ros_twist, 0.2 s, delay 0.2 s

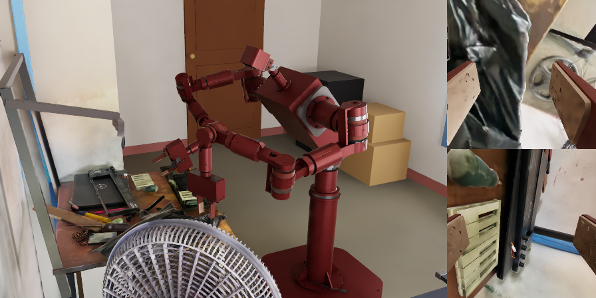R 718 -257 97, 92 0 -39, 39 11 91, 74. L 687 251 116, -1 0 -100, -41 91 1, 48. Base. Head 0 63. Camera 1194 1594 876, -37 -86 -34, -92 39 0

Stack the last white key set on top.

right_twist: {linear: {x: -0.222, y: 0.304, z: 0.009}, angular: {x: 0.19, y: -0.15, z: -0.17}}
right_gripper: {position: 0.074}
left_twist: {linear: {x: 0.000, y: 0.003, z: 0.001}, angular: {x: 0.00, y: 0.00, z: 0.00}}
left_gripper: {position: 0.048}
cmd_vel: {linear: {x: 0.000, y: 0.000}, angular: {z: 0.00}}
head: {pan: 0.00, tilt: 0.00}
